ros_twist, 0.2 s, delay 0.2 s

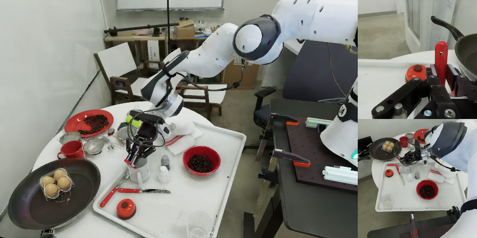R 674 101 137, 12 95 -30, 99 -12 0, 16. Camera 361 566 731, 21 -78 -59, -96 -26 0

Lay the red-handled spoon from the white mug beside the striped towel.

twist: {linear: {x: 0.000, y: 0.016, z: 0.156}, angular: {x: 0.00, y: 0.00, z: 0.00}}
gripper: {position: 0.000}
